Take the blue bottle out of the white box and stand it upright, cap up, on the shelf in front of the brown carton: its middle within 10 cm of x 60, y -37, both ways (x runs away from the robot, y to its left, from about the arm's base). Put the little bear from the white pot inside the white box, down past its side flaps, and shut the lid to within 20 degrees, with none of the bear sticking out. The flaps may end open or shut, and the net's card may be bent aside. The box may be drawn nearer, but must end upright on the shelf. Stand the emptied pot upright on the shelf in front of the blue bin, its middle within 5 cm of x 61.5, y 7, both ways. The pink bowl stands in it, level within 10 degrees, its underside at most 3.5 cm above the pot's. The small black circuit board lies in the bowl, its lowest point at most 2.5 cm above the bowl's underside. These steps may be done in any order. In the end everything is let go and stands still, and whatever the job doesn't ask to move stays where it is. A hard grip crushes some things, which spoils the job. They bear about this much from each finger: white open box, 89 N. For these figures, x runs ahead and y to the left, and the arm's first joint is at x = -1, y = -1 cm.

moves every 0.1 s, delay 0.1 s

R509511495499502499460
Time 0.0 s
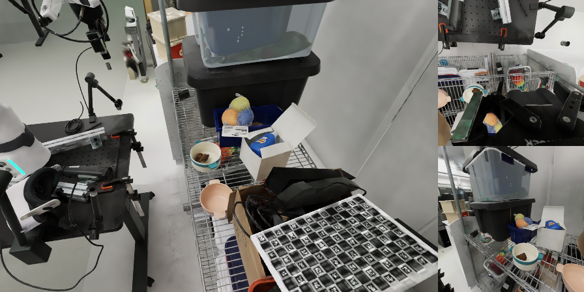C546 R409587446502597524475478594087e295509390

R518521489498503499460
R527531484498505498460
R526529484498504498460
R528531482497504498469
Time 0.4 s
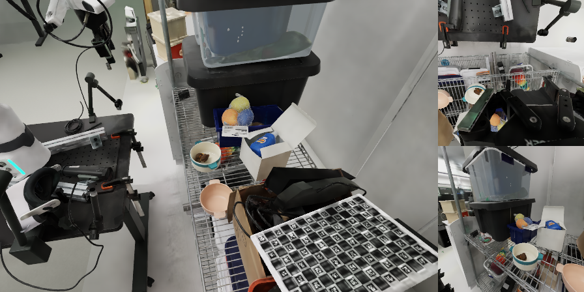C546 R413593444504597523478478595055e298507391

R530531481497504497478
R533534479496504496488
R527527482497503497500
R527529481497503497500
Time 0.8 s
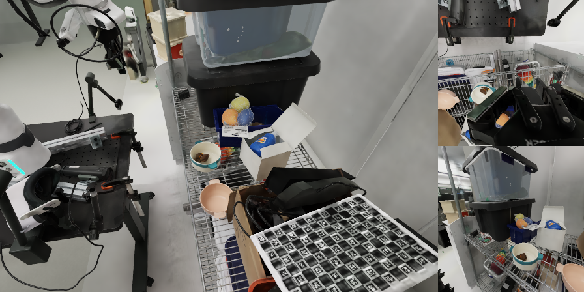C546 R420602440506598520482481597033e306505394

R529530481497503497500
R532533479496504496500
R526527482497503497500
R527529482497503497500
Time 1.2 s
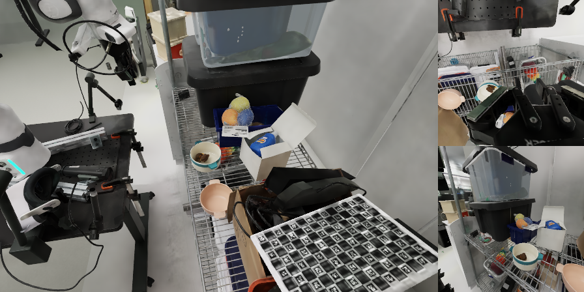C546 R428610435509598518486483598033e314503396

R529530481496503497500
R533533479496504497500
R527527482497503497500
R529528482497504498500
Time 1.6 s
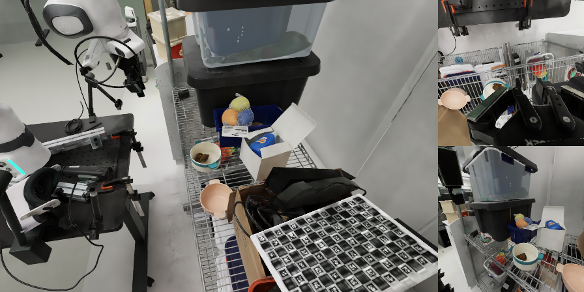C546 R434619431511598515490486598033e323503398

R532528482497504497500
R536530480496505497500
R531525484497504497500
R532527484497505498500
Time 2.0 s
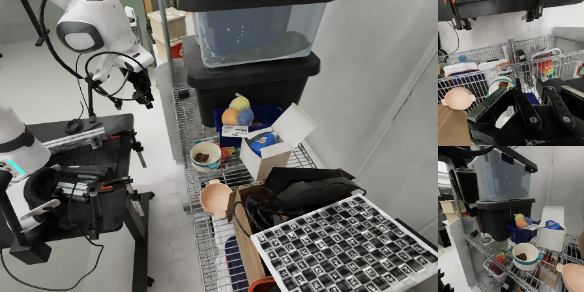C546 R441627426514598512493488599033e333503400

R533528484497505497500
R537531481496506497500
R531526484497505498500
R532528484497505498500
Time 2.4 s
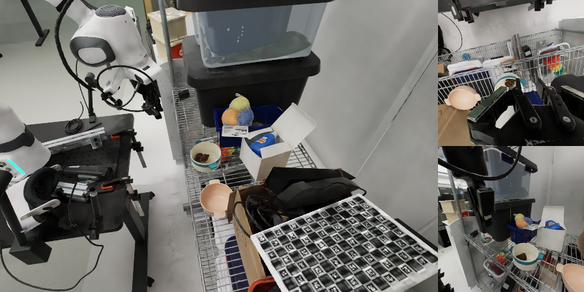C546 R448636422516598509497491600033e343505401

R534529483497505497500
R537532481497506497500
R531526485497505497500
R532528484497505497500
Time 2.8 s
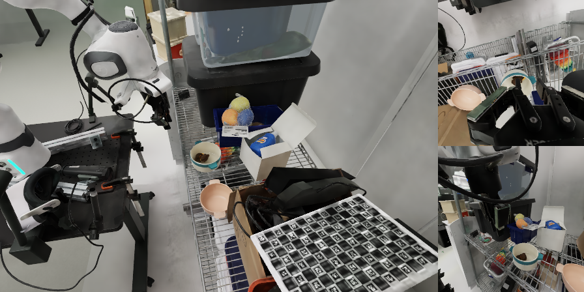C546 R456644417517598506501493600033e354508402

R534529484497506497500
R536532482497506497500
R531526485498505497500
R532528485498505497500
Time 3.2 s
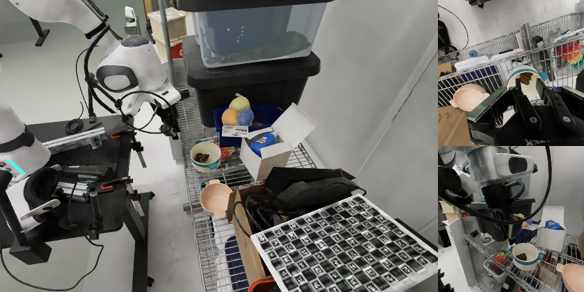C546 R463652413519598503506496600033e364513403

R533528485497505497500
R533528485497505497500
R531526486497505497500
R528523489498504497500
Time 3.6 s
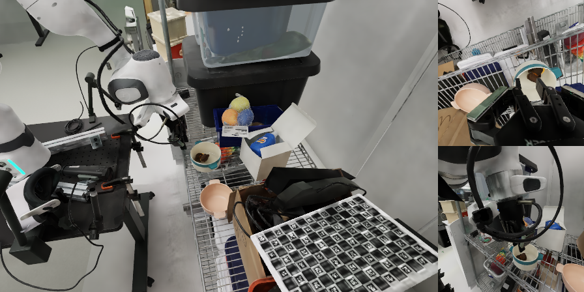C546 R470660409520598500510498599033e373519403

R525519492498503497500
R522515493498503497500
R519511494498503497500
R516508495498502497500
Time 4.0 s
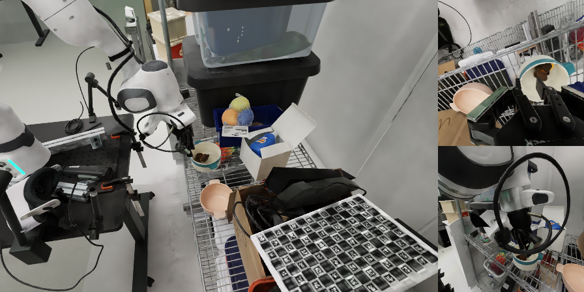C546 R474666406521598498513499599033e379523404

R514506496499502497500
R513505496499502498500
R512505496499502498500
R512506495499502498500
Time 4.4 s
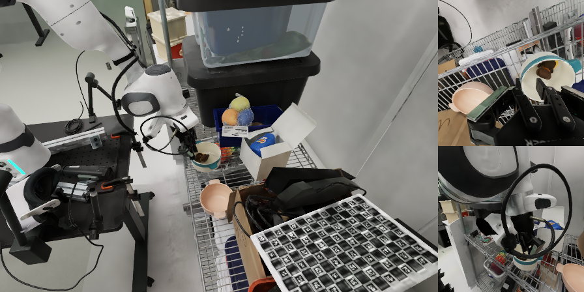C546 R477668405522597498514499599033e381526405

R511505496
R509503497
R508501498
R507499499
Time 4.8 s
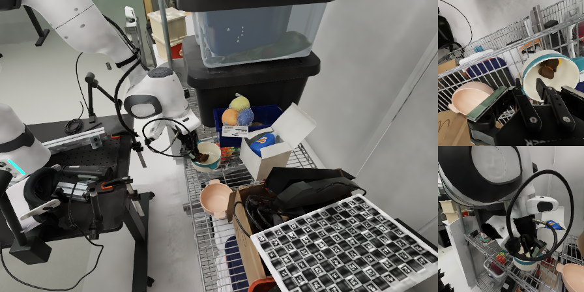C546 R478670405522597497515499599033e383527405

R506498499
R505498499
R504499499
R503500499
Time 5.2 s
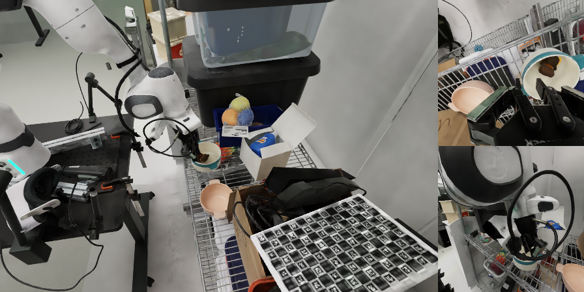C546 R479669405523597497516499599033e383527405

hold
hold
hold
hold
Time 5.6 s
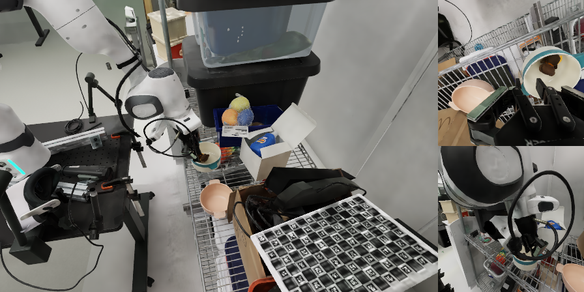C546 R480670404524597496516500599033e384528405

hold
R504510499
R508519498
R509523497
R510525497
R509523497
R509519497
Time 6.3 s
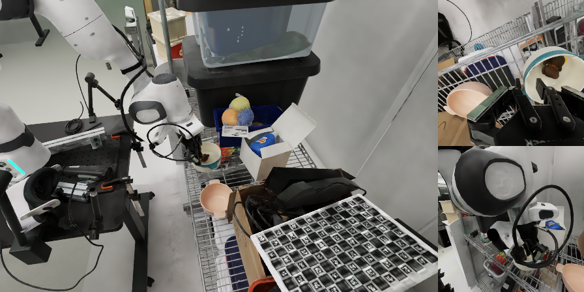C546 R481676404524597496515500599033e387532406

R508515497
R507512497
R505509498
R504508498
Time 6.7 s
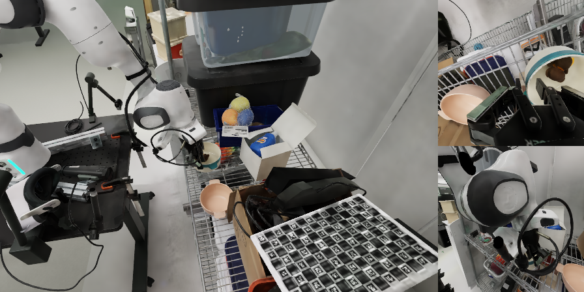C546 R483680403524597495515501599033e390536406

R504509499
R504509499
R503507499
R502505500
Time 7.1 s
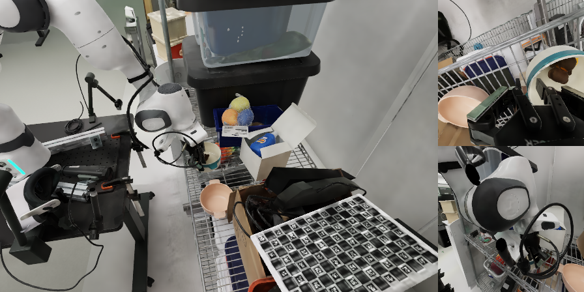C546 R484682403524597495515501599033e391537406

R501502500
hold
hold
R501500500501500500467
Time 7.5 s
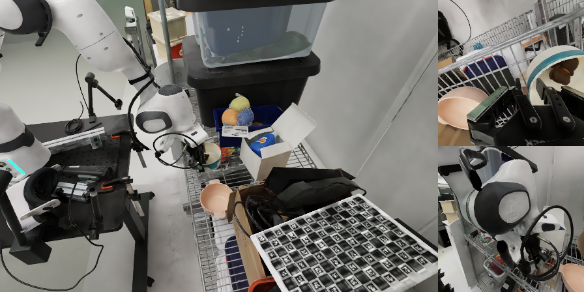C546 R484683403524597495515501599033e392538406

R500500501501500500467
R500500501501500500470
R500500501501500500479
R500500501501500500489
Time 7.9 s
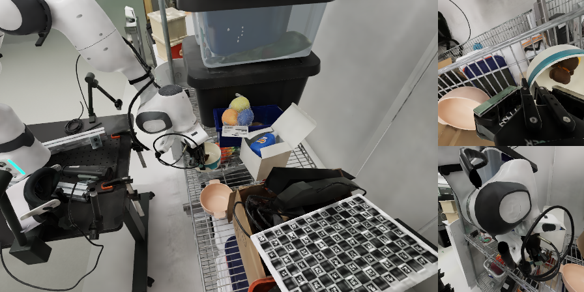C546 R484683403524597496516500599005e392538405

R500500500500500500494
R500500500500499500495
R500500500500499500495
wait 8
R495487504
R490474509
R483472522
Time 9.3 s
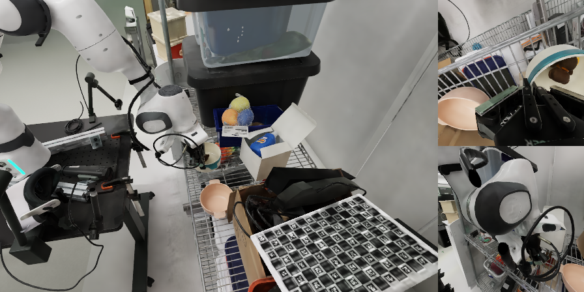C546 R484683403524597496516500599005e391537406

R476471535
R474475535
R472480536
R474484532
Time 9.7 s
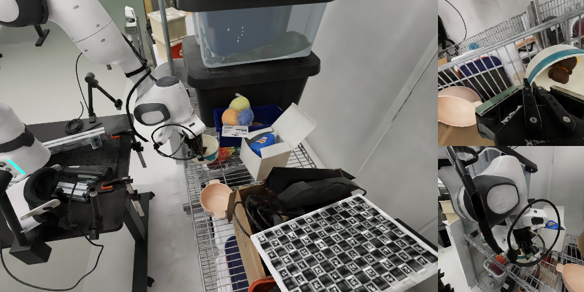C546 R481679414524597498513499599005e389535410

R476487527
R481487519
R486493510
R490497504
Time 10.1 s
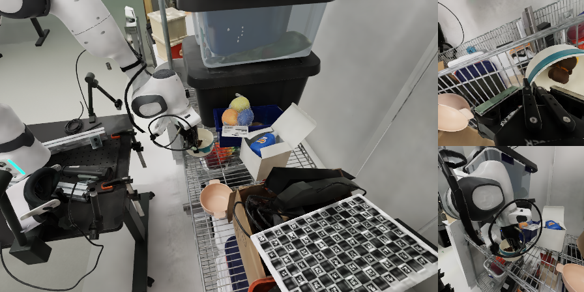C546 R476679422523597497513500599005e387533414

R492499500
R494501499
R495503500
R497501500
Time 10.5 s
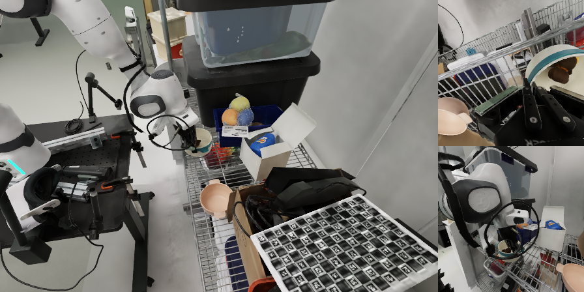C546 R475681422523597497513500599005e387534415

R497502501
R498502501
R499503501
R499502501
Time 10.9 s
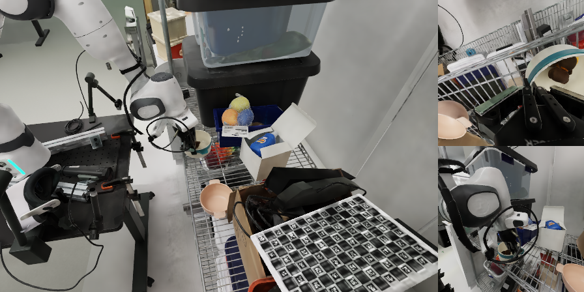C546 R474683422523597497514500599005e387535416

R499502501
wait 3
R500501501499502499523
R500501501499502499523
R500501501500501500521
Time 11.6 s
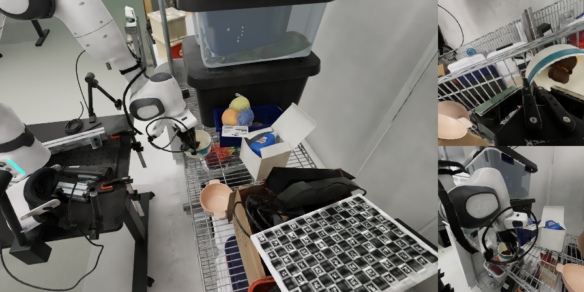C546 R474683423524597496515500599015e387535417

R499500500500500500512
R500498497
R501497497
R500498498
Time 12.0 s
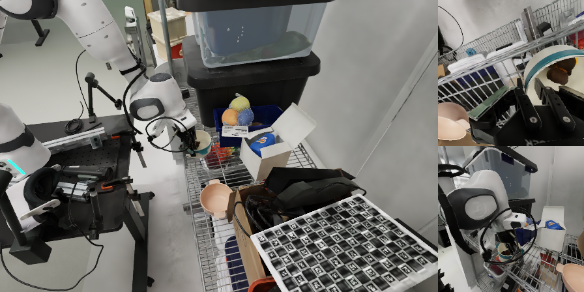C546 R474684423525597496516500599027e387535418

R500498499
R500498499
R500498499
R499498500
R499498501
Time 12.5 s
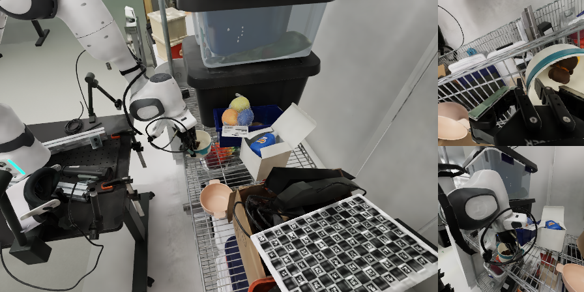C546 R474684422525597496516500599027e387535418

R499498501
R499498502
R499498501
R499498500
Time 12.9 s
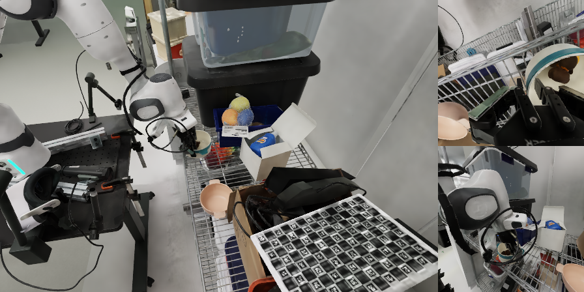C546 R474683422525597496516500599027e387535417

hold
R498500500
R498500500
R497501500
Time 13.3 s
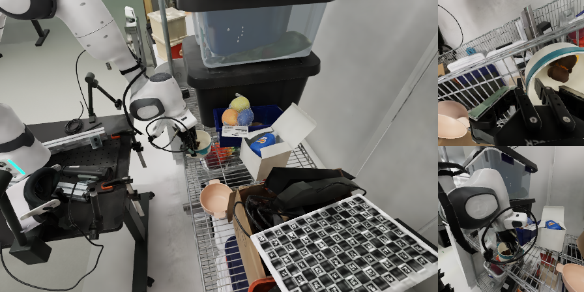C546 R474683423525597497515500599027e387535417

R497501500
R498501499
R498501499
R498500499
R498500499
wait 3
R496480500
R492461501
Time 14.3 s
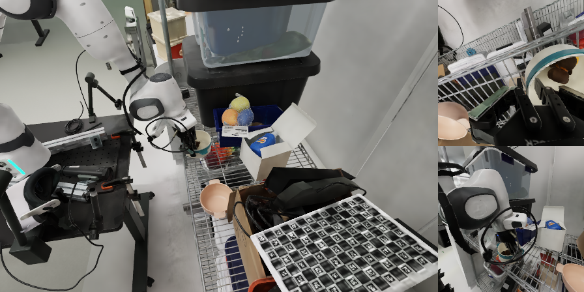C546 R474683422524597497515500599027e386533417

R502445496499496497508
R512436490497492494508
R526435482496487490506
R536439477495484488500
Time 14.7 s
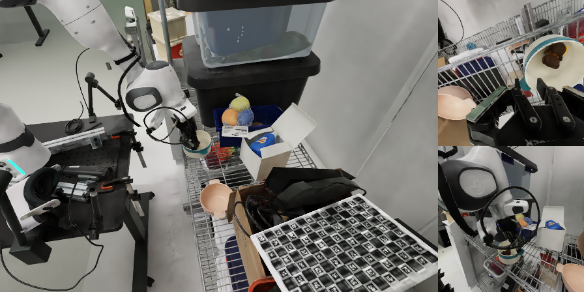C546 R478666421530595497509500600036e380527413

R544446475495483487500
R550450474496483486500
R554461481497484486500
R555470486497486487500
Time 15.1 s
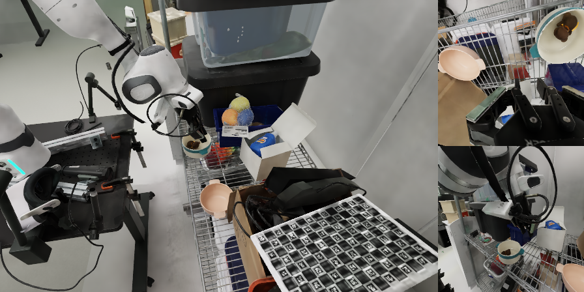C546 R490650413540591499493504600036e377522407

R553479491498488489500
R555488496498490490500
R559495498499490490500
R562501498499491490500
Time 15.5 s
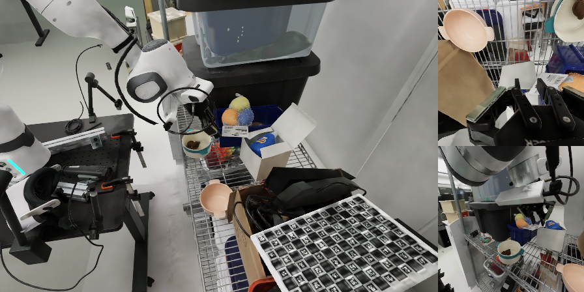C546 R501642409548588502482508598036e379523401

R564508499499492491500
R567512499499493491500
R568515500499493492500
R556515502500495493500
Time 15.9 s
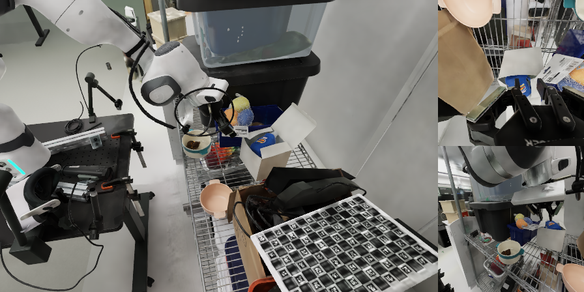C546 R515641408553585504475511596036e385529398

R556516502500496494500
R557516502500495494500
R561516502499495494500
R552515501500496495500
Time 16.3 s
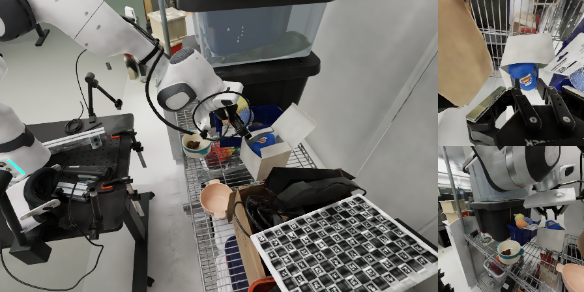C546 R528642408557582506471513595036e392538396

R553517500500496495500
R554517501500495495500
R554517501499495495500
R551517501500496495500
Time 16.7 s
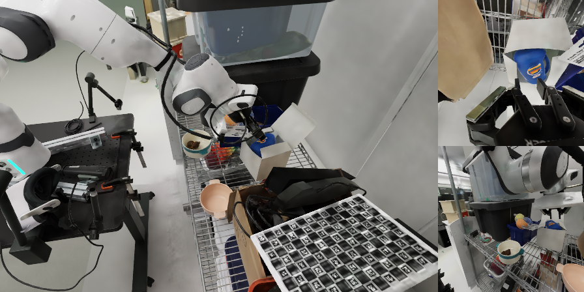C546 R539643407559580508467515593036e397547394

R546517501500497495500
R540517501500497496500
R535516501500498496500
R530515501500498497500
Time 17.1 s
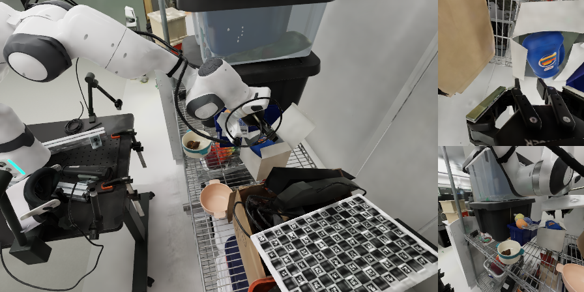C546 R549645407561579510465516592036e402557393

R525514502500498497500
R521514502
R519514502
R518514502
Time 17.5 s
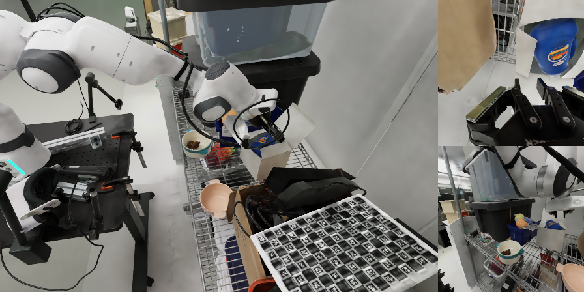C546 R553645406562578510464517592036e404564393

R518514502500499498500
R515513503
R512513503
R509514504
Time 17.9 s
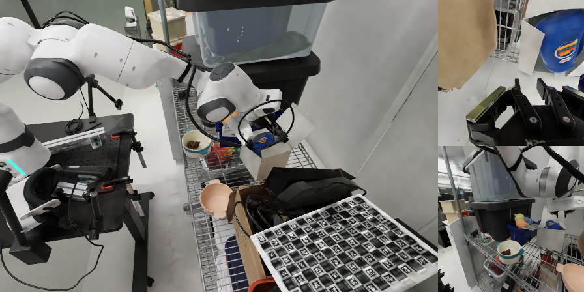C546 R556645406562577511463517591036e405568393

R507513504
R505513504
R505513504
R504511504
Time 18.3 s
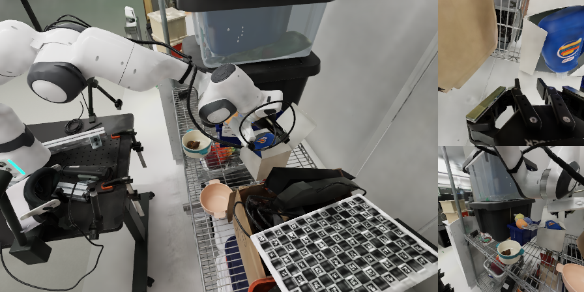C546 R557647406562577511463517591036e405570393

R504508503
R503503502
R502499501
R501497500
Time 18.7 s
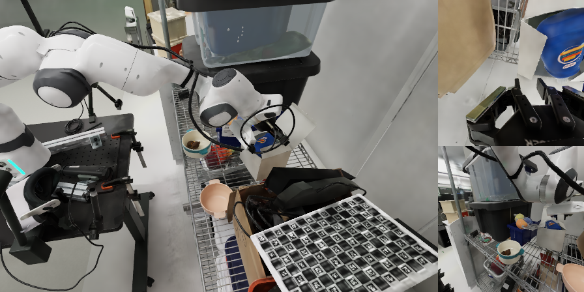C546 R558649407563577511463517591036e406573394

R500497500
R499498499
hold
hold
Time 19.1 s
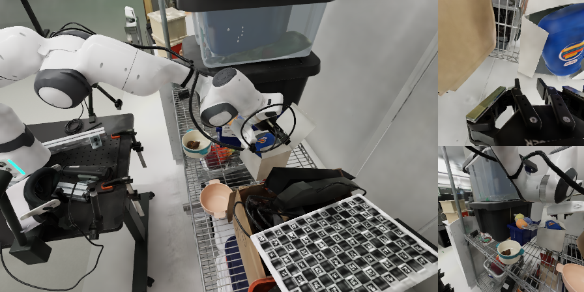C546 R558649407563577511463517591036e406573394

hold
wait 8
R499499501
R499498501
hold
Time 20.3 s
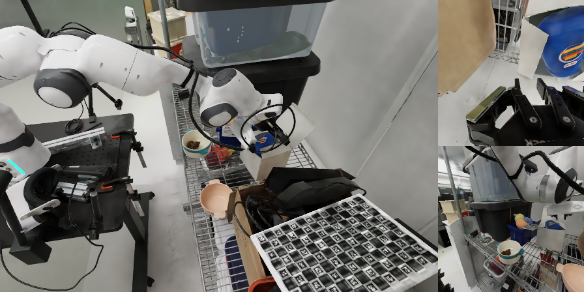C546 R558649407563577511463517591036e406573394

hold
hold
hold
hold
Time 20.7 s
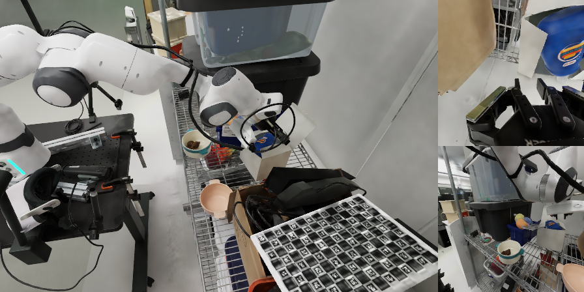C546 R558648407563577511463518591036e406572394

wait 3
R504506501500499499500
R508512502501499498500
R509520501
R510526500
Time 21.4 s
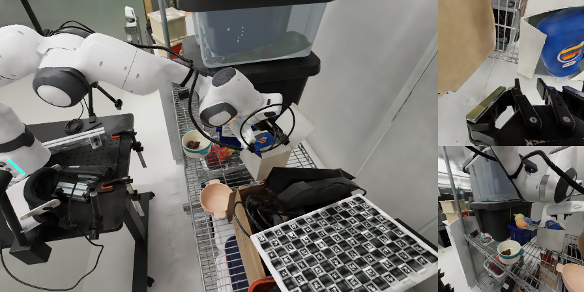C546 R558650407563577511463517591036e406574394

R511524499501499497500
R511520499501499497500
R511512499500498497500
R511506500500498497500
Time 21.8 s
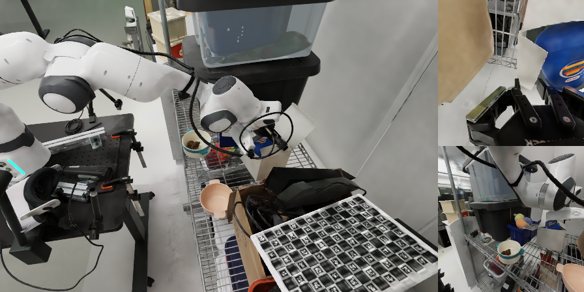C546 R558656407563577511464516592036e406578394

R510502501500498497500
R509501501500498497500
R509501496500498498500
R510501491
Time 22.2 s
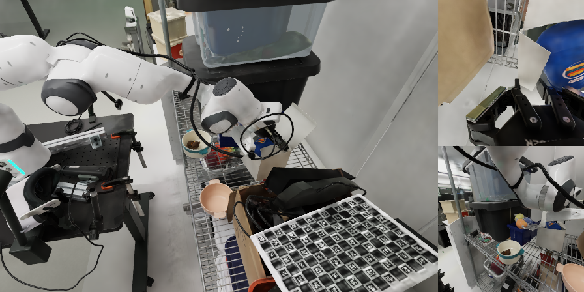C546 R559656407563577511463517591036e406580395

R511497488498499497500
R511492487496499497500
R509488487494499496500
R509485487492499496500
